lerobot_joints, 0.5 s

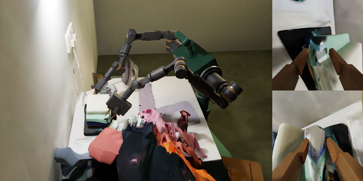R joints 32 85 140 62 53 -24 -50, 740 -121 127, 71 27 -66, -26 -76 -59, 28. L joints -72 108 71 -76 -138 22 -124, 685 118 122, 63 -7 -78, 69 -41 59, 36. Camera 996 1472 1264, -28 -77 -56, -94 34 0
{"right_j1.pos": 31.7, "right_j2.pos": 84.8, "right_j3.pos": 139.5, "right_j4.pos": 62.4, "right_j5.pos": 52.6, "right_j6.pos": -23.7, "right_j7.pos": -49.6, "right_grip.pos": 39, "left_j1.pos": -71.6, "left_j2.pos": 107.5, "left_j3.pos": 70.5, "left_j4.pos": -76.1, "left_j5.pos": -138.2, "left_j6.pos": 22.2, "left_j7.pos": -124.2, "left_grip.pos": 50}

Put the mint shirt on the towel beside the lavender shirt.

{"right_j1.pos": 31.7, "right_j2.pos": 84.8, "right_j3.pos": 139.5, "right_j4.pos": 62.4, "right_j5.pos": 52.6, "right_j6.pos": -23.7, "right_j7.pos": -49.6, "right_grip.pos": 1, "left_j1.pos": -71.6, "left_j2.pos": 107.5, "left_j3.pos": 70.5, "left_j4.pos": -75.9, "left_j5.pos": -138.0, "left_j6.pos": 22.1, "left_j7.pos": -124.2, "left_grip.pos": 4}
